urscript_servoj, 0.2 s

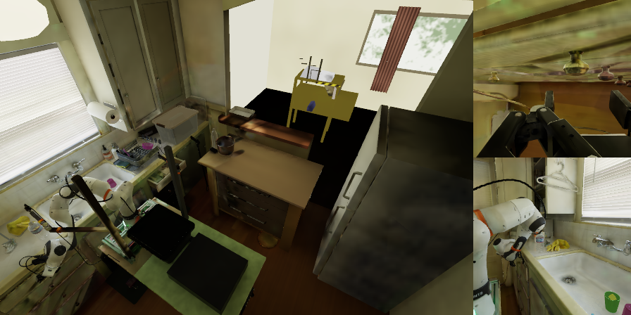R joints 22 69 50 -109 -135 135 -17, 216 641 41, 38 51 -78, 5 -85 -53, 62. Camera -1320 489 1755, 39 -66 -64, -86 -51 0
servoj([0.3788, 1.2120, 0.8723, -1.9075, -2.3565, 2.3649, -0.3051])
rq_move(75)

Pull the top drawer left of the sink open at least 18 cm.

servoj([0.3861, 1.2127, 0.8774, -1.8986, -2.3371, 2.3462, -0.2972])
rq_move(76)
